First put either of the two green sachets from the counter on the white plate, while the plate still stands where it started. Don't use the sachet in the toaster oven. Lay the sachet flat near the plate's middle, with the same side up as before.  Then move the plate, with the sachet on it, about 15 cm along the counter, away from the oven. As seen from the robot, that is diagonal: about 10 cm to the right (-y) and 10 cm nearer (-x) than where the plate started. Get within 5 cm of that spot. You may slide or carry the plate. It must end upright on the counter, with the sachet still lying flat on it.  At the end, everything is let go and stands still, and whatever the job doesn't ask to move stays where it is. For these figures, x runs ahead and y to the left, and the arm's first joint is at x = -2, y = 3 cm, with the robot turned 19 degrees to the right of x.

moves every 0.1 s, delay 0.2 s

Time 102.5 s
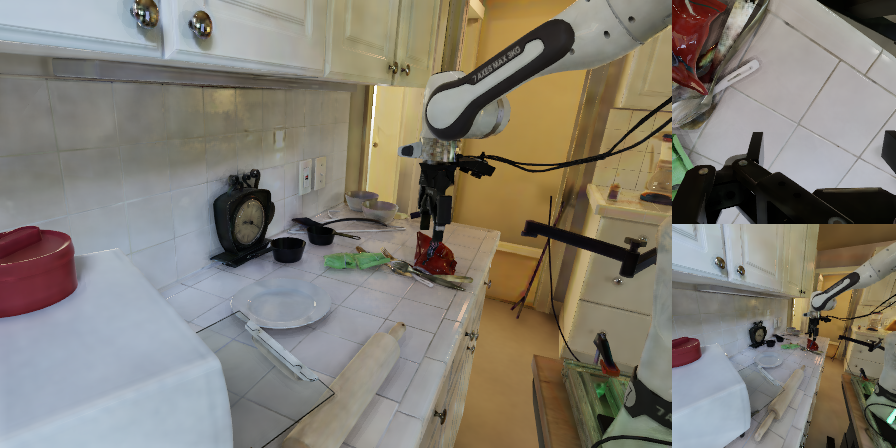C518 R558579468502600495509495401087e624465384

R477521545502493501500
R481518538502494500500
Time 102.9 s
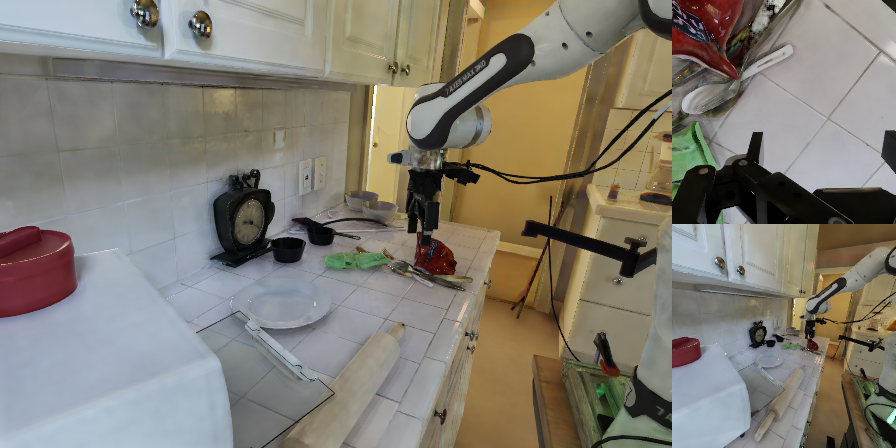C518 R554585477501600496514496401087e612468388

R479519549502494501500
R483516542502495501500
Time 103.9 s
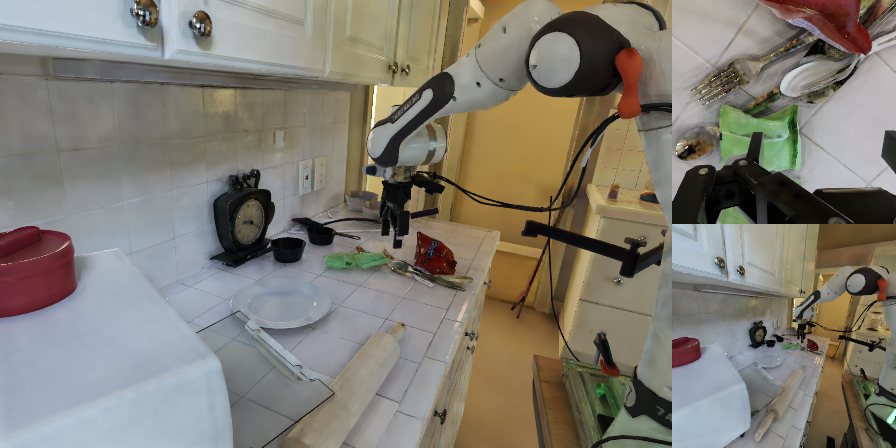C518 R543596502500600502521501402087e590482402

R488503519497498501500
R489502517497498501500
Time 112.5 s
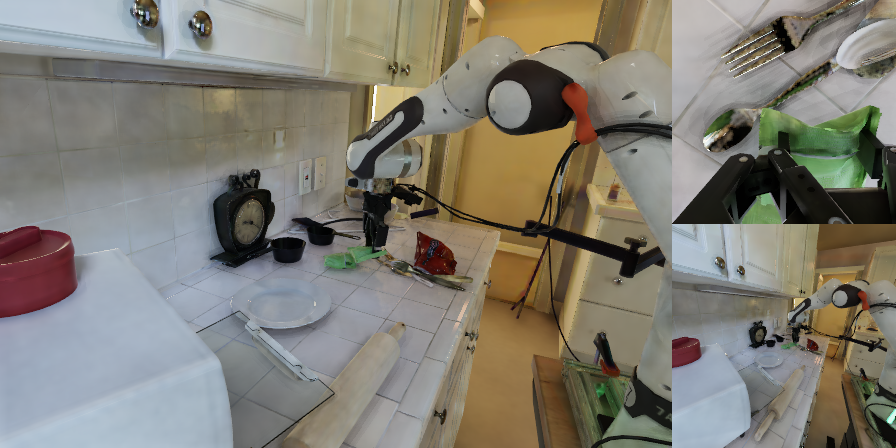C518 R531606509500600498522498402052e581494411

R476483460501517500490
R485485471502513500490
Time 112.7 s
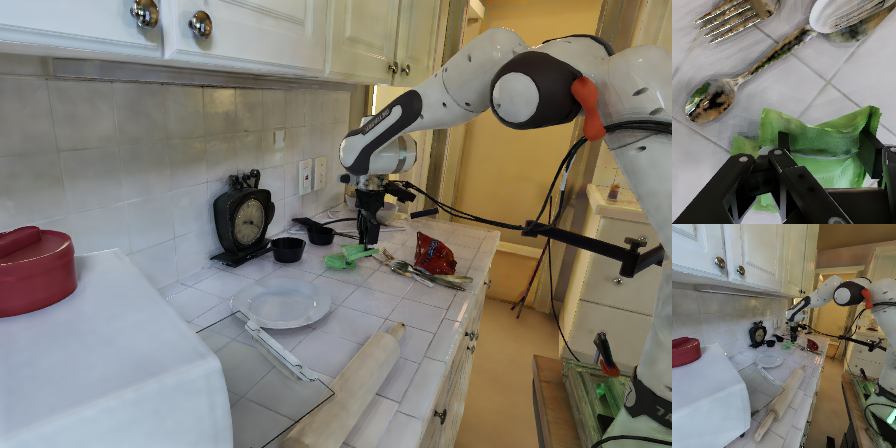C518 R525603503500600499517499401052e580492408

R485486473502515500490
R483486472502517500490
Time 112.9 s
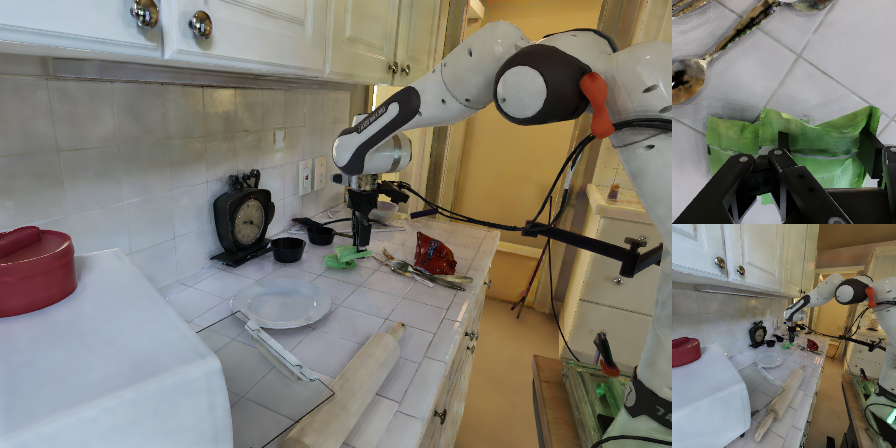C518 R521602497500600498510498400052e580491404

R480486470503518500490
R476487467503520500490
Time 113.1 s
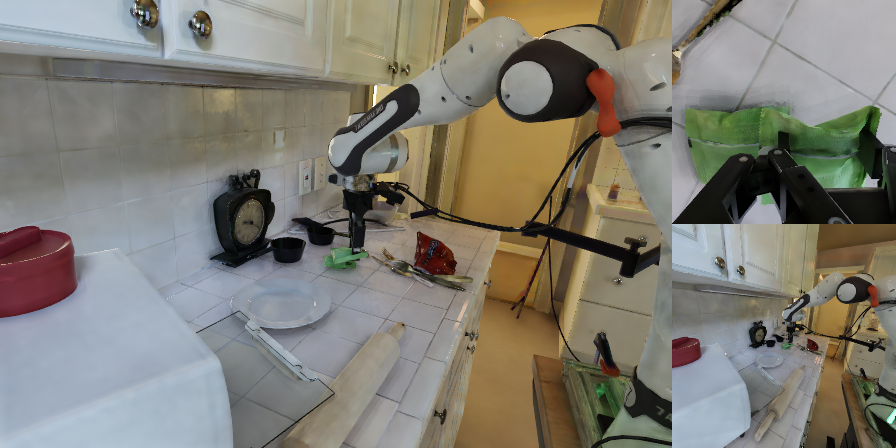C518 R519602493501600498505497400052e579490403

R474487465503521500490
R477488469503520501490
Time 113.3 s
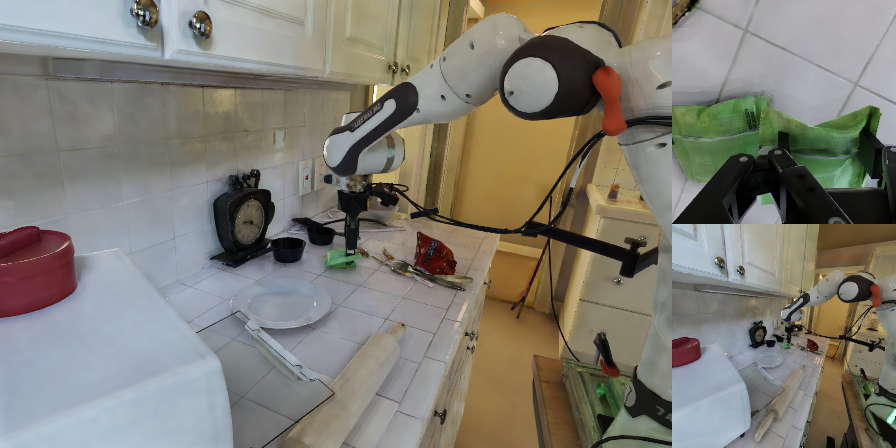C518 R514601487501600497495497400052e579489400

R477489470504520501490
R477489470504521501490
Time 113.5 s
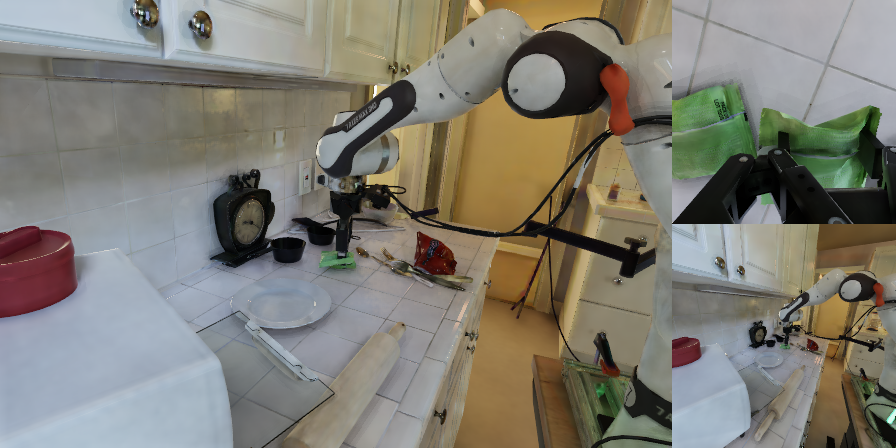C518 R510601481501600497485497401052e578488397

R478489473504519501490
R476489472504519502490
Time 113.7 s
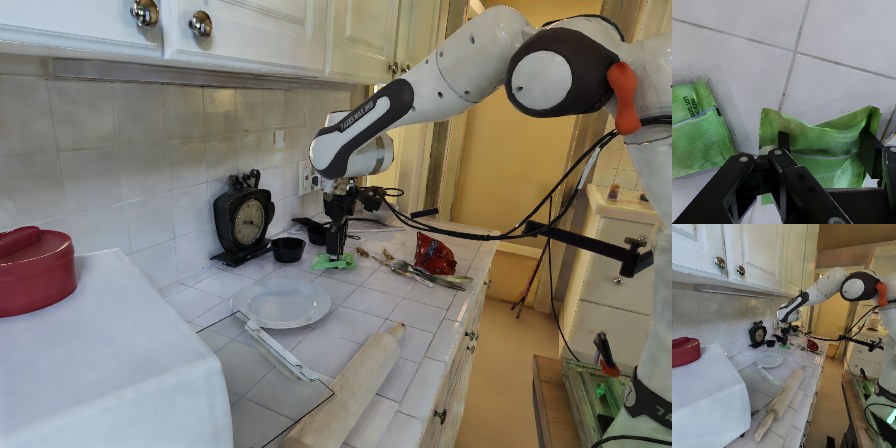C518 R506601476502600497476497403052e577488394

R474490471504520502490
R474490471504520502490
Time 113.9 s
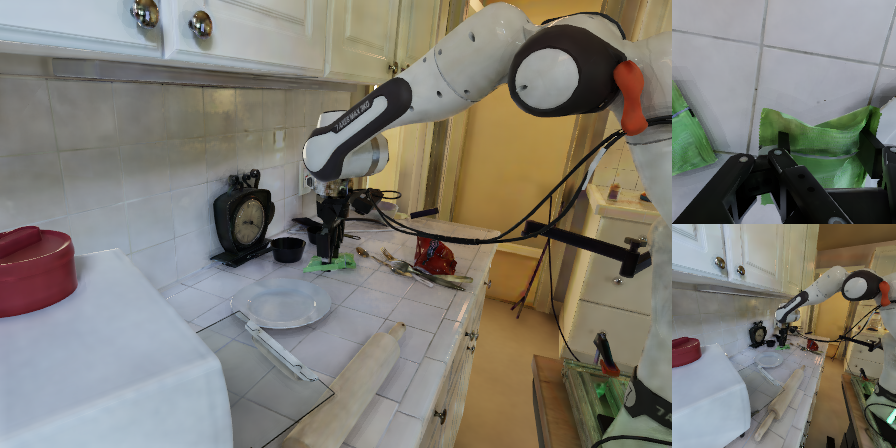C518 R502601471502600497468498405052e576487392

R473491469503519502490
R472491468503519502490
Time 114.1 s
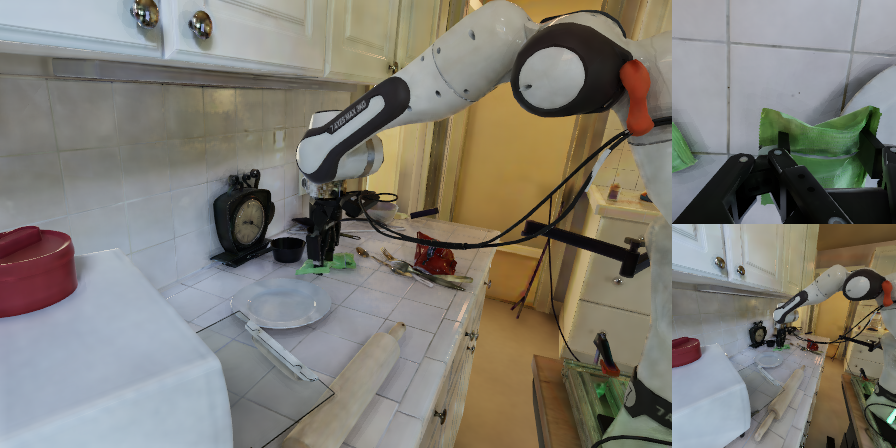C518 R498600466502600497459498409052e575487390

R472492469503518502490
R473492472503516502490
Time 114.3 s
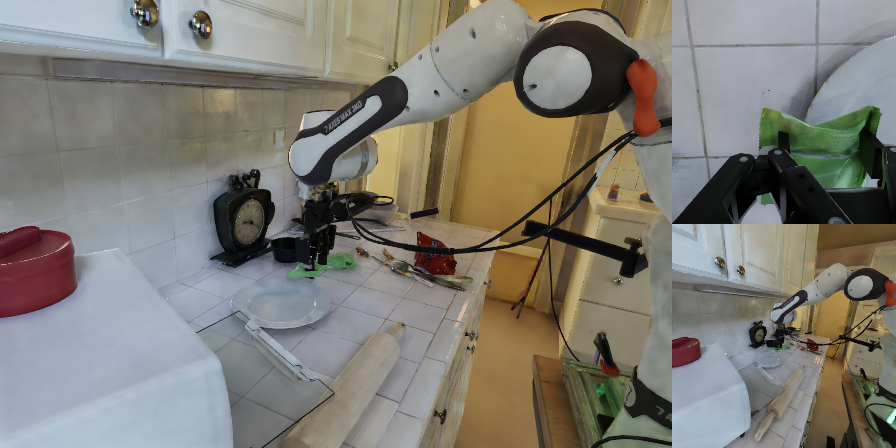C518 R495600461502600497454499411052e575487388

R474493476503513502490
R477493482503511502490
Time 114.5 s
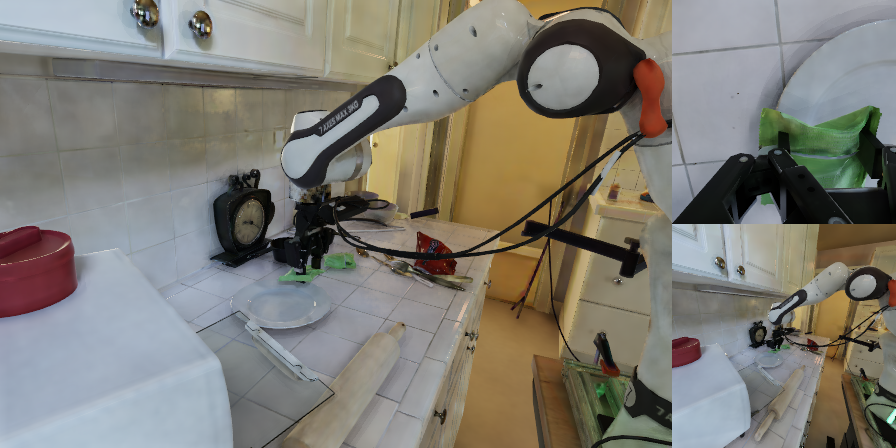C518 R491600454502600497445499416052e574487385

R481493490503509502490
R483494494503507502490
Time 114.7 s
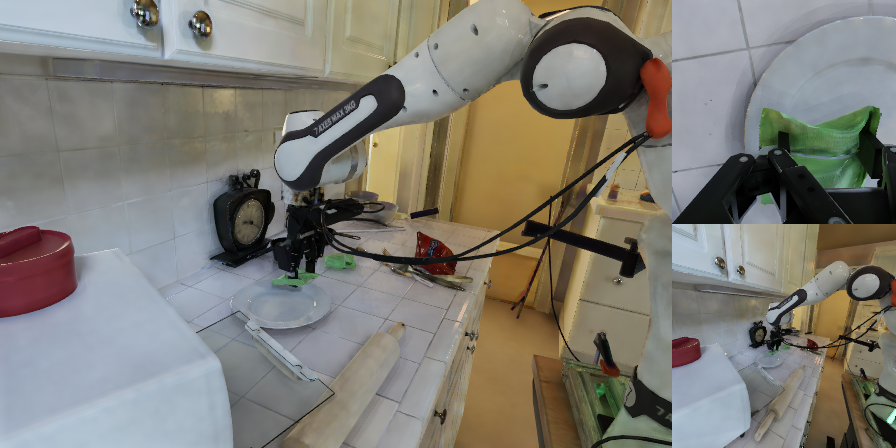C518 R488600449502600497441499419052e573487383

R483494497503505503490
R483495498503504503490
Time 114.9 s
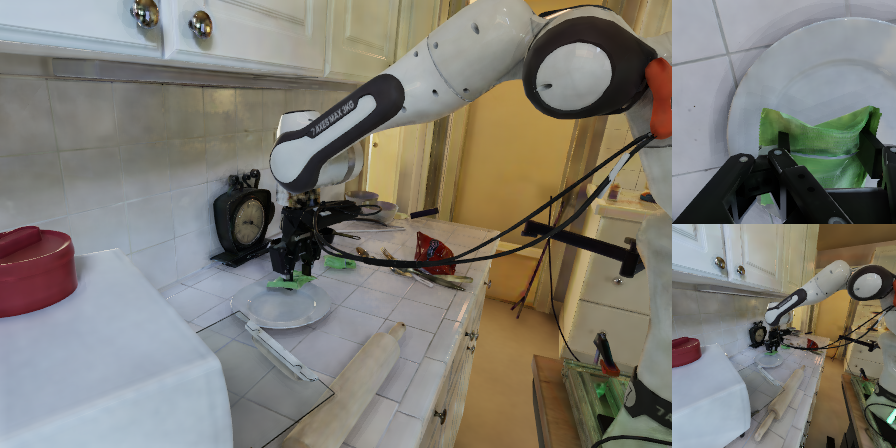C518 R486600446502600497438499421052e573487382

R483495498503504503490
R483495498503503502490
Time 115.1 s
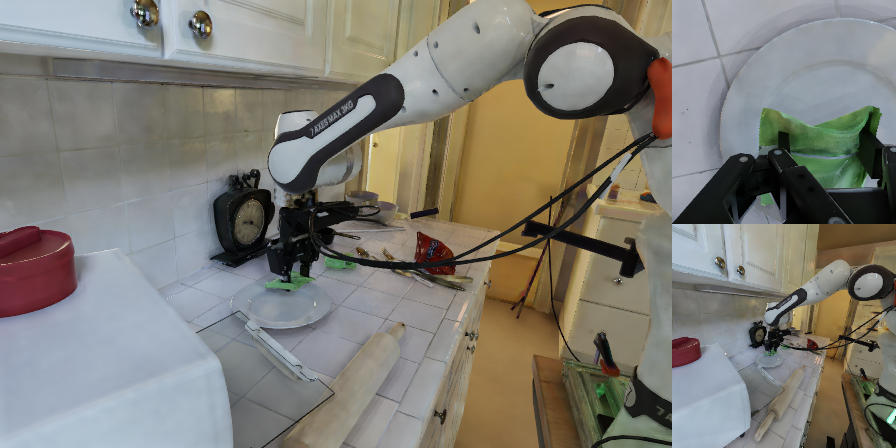C518 R485600445502600497437499422052e573487381

R484495500503503502490
R484496501503503502490
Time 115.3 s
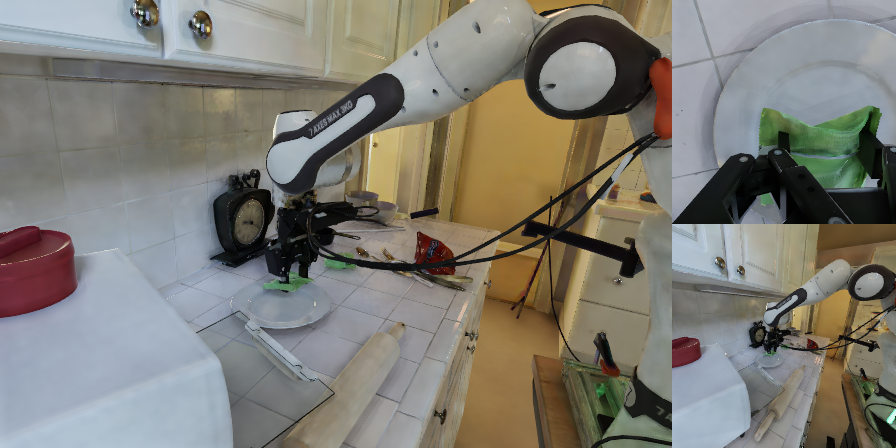C518 R484600443502600497437499423052e573487381

R484497500503503502490
R485497501503503502490
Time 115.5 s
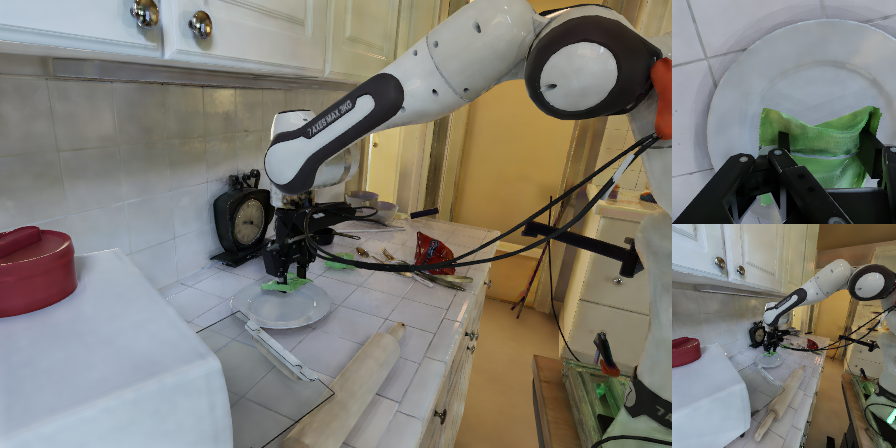C518 R483600442502600498436500423052e573487380

R486497502503502502490
R487496504503502502490
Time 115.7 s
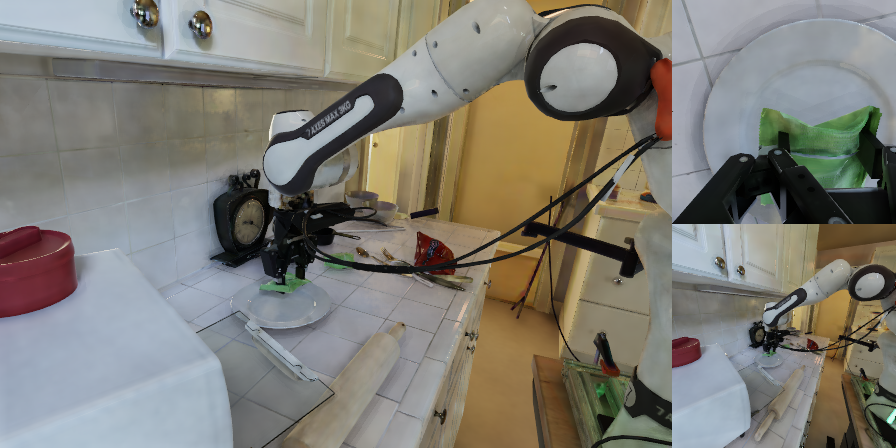C518 R483600442502600498436500423052e572487380

R488496505503502503490
R488495506503502503490
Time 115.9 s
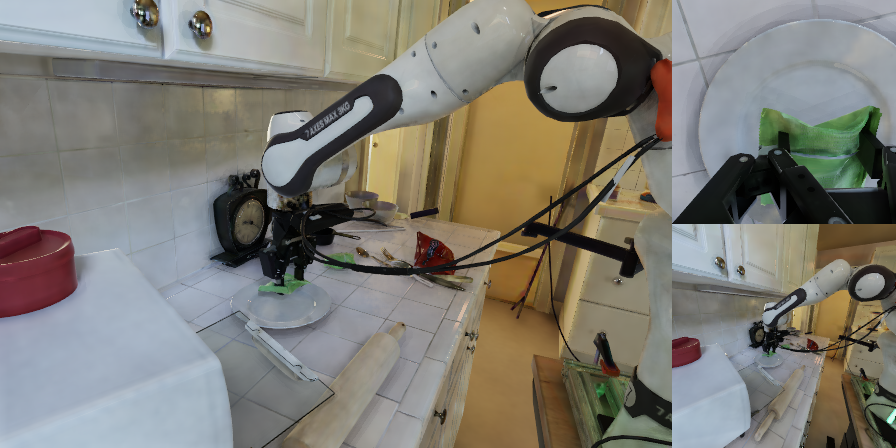C518 R482600441502600498436500423052e572488380

R488495506503502503490
R490496504502502502490
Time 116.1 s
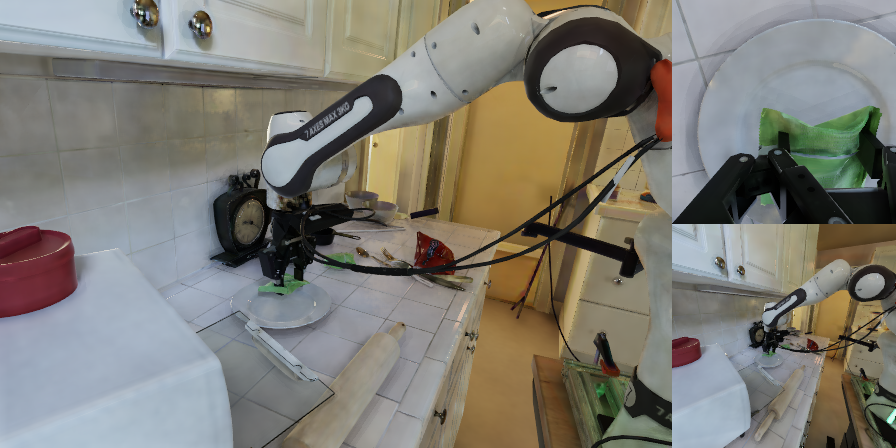C518 R482600441502600498436500423052e572488380

R493498503
R496500502
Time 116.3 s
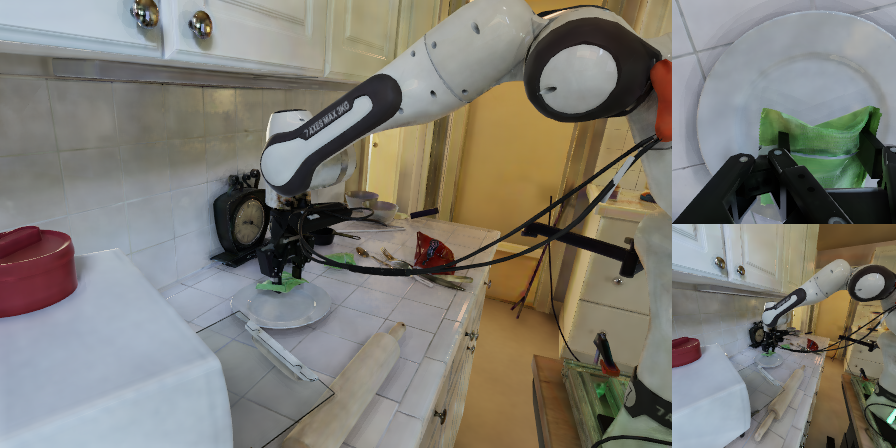C518 R481600442501600499435500424052e572488380

R499501501
hold
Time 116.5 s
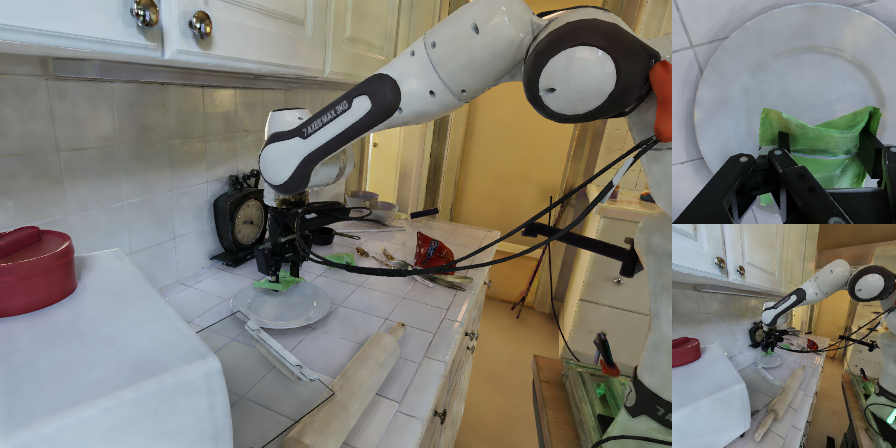C518 R479599442500600500435500424052e572488380

hold
hold
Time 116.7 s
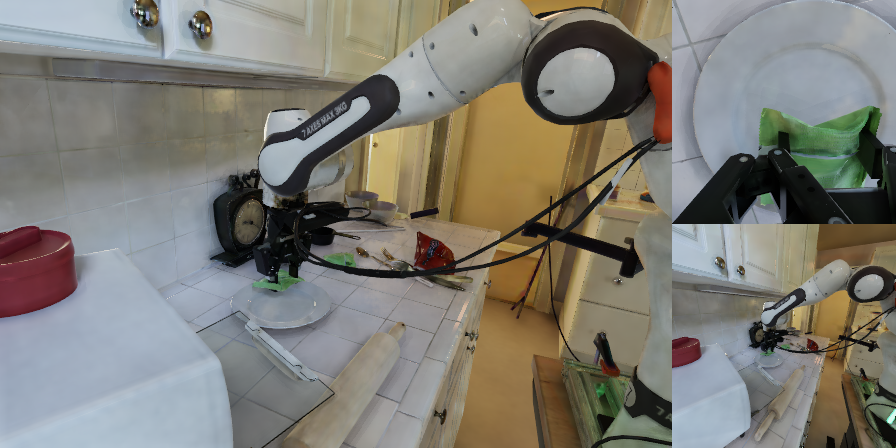C518 R479599442500600500435500424052e571488380

hold
R501503499
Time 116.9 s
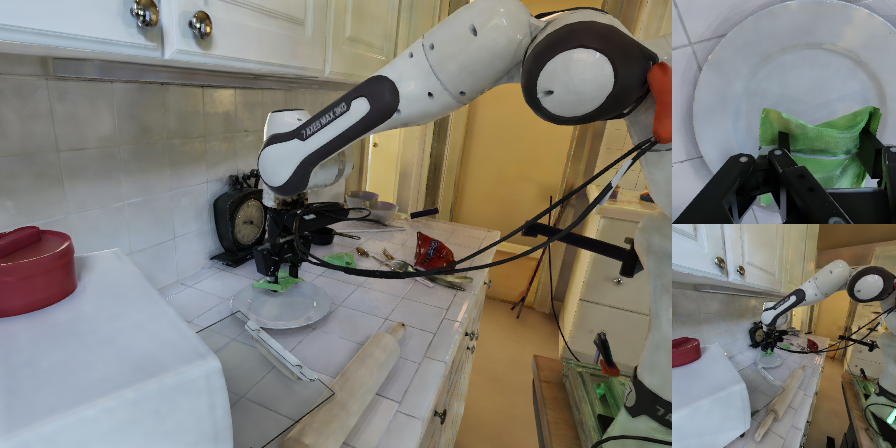C518 R479600442500600500435500424052e571489380

R502506498
R503514497
R503519497
R503519496
R503518495
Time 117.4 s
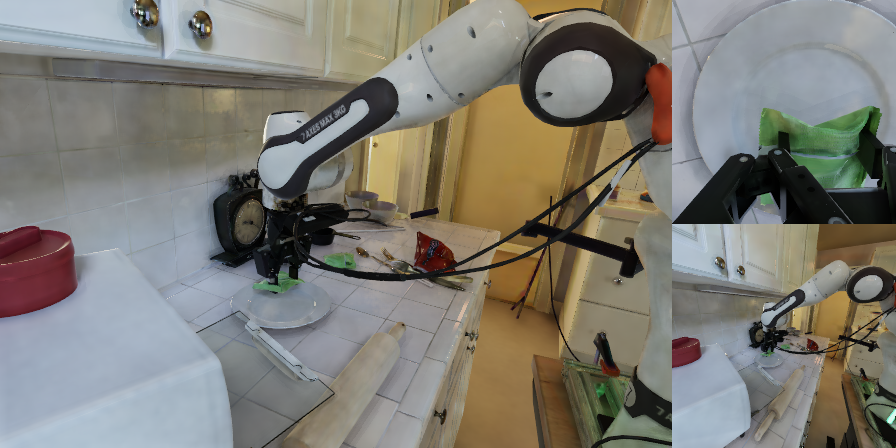C518 R479600443500600501435501424052e571489380

R502516495
R502514495
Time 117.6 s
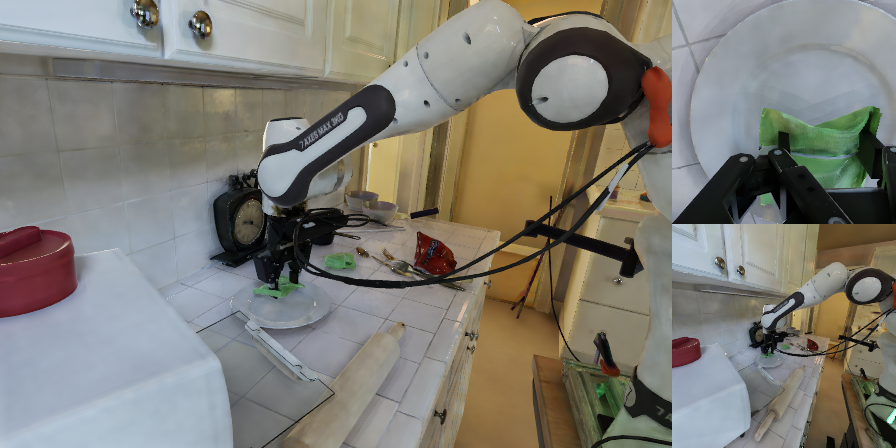C518 R479604443501600502435502424052e570490380

R502510495
R502510495
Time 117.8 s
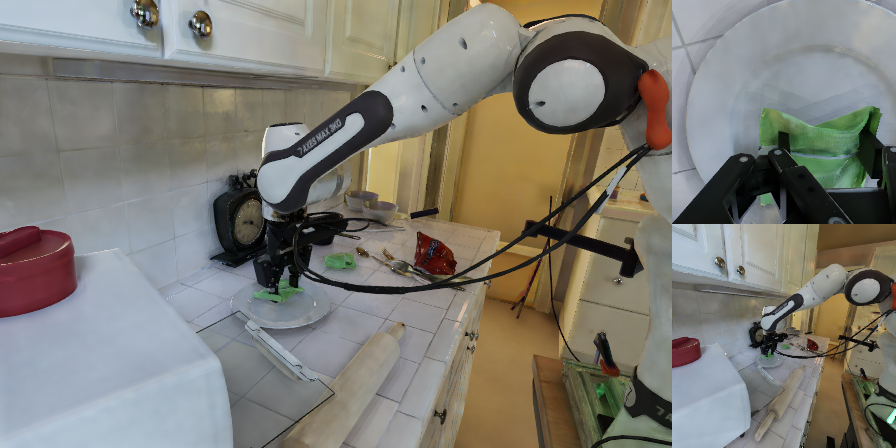C518 R479606443501600502435502424052e569491380

R502510496
R502509496
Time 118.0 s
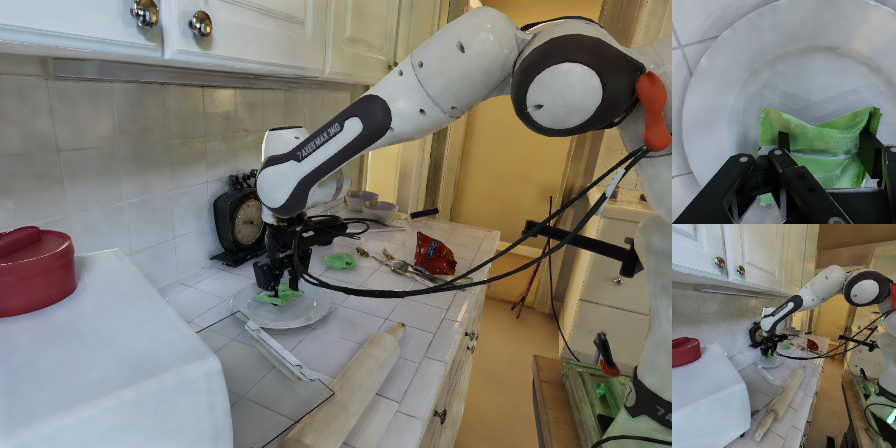C518 R479607443501600502435502424052e568491380

R502509496
R502508496
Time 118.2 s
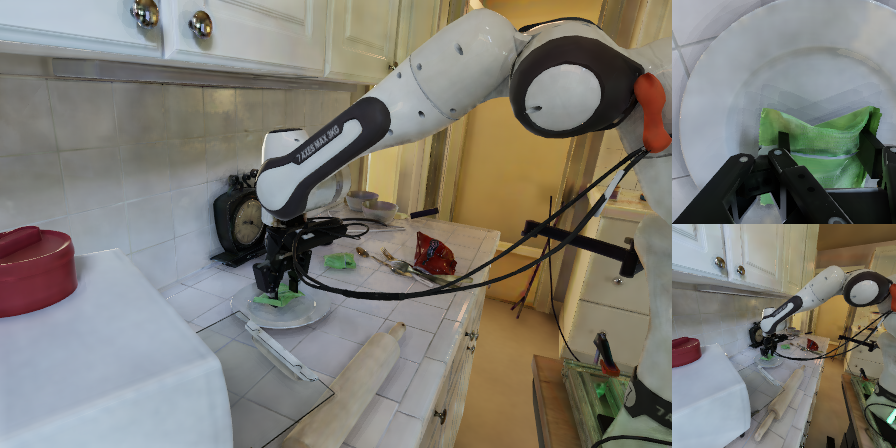C518 R479608442501600502435502424052e568492379

R502506496
R503504496
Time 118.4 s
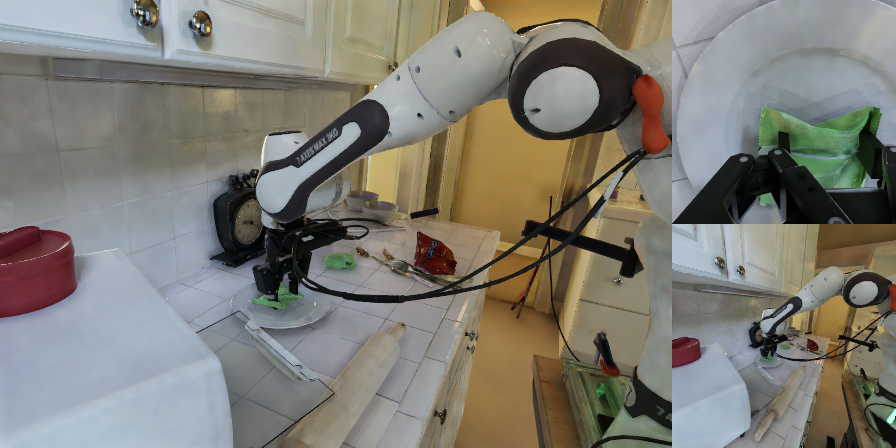C518 R479609442501600502435503424052e568492379

R503503496
R503502496
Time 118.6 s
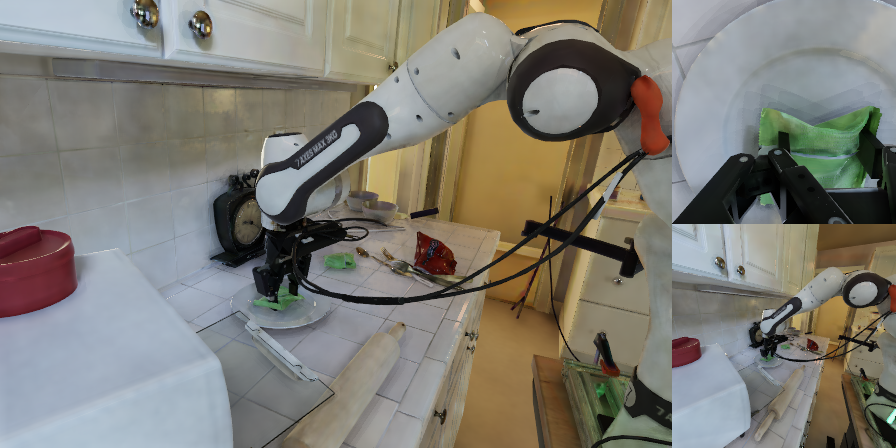C518 R479610442502600502435503424052e567493379

R503502497498500501536
R503501497498499501536
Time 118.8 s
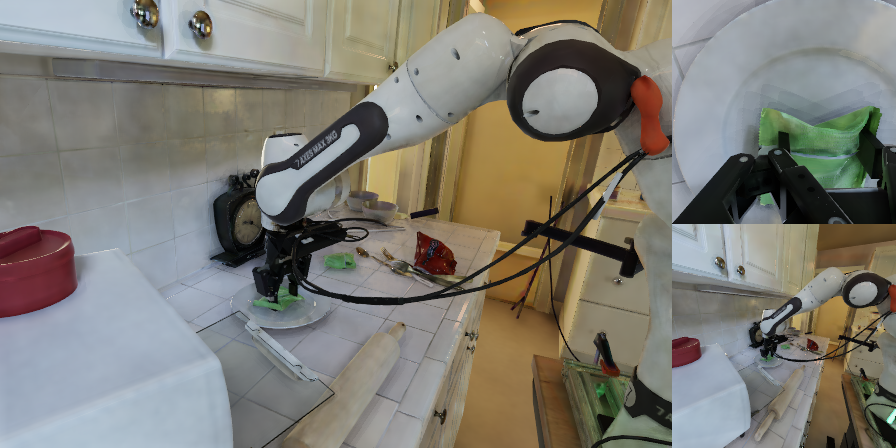C518 R479610442501600502434502425052e567493379

R503501497498499501535
R502499498499499501526
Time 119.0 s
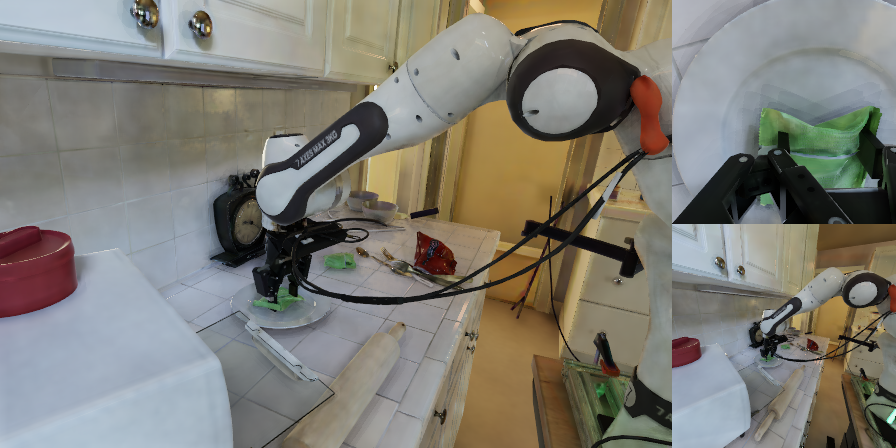C518 R479611442501600501434501425057e567493380

R501496499499499500517
R501495499500499500507
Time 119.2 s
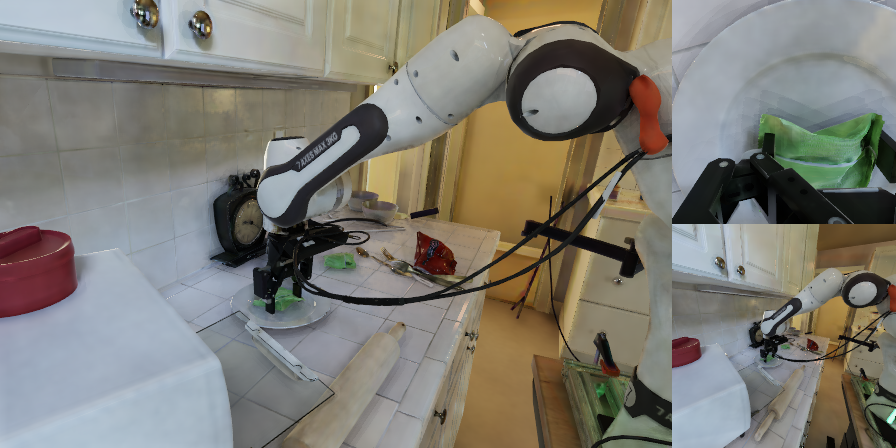C518 R480612442501600501434501425071e567493380

R500495499
R501497499
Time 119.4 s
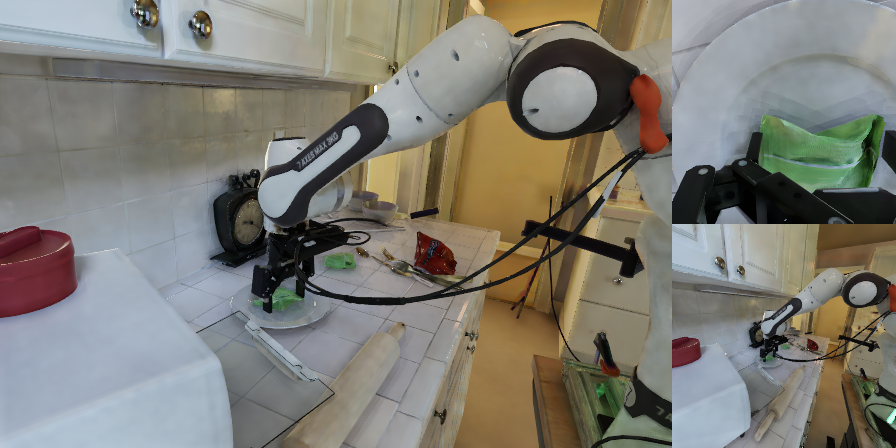C518 R480612442500600500435500424087e568492380

hold
R502501500
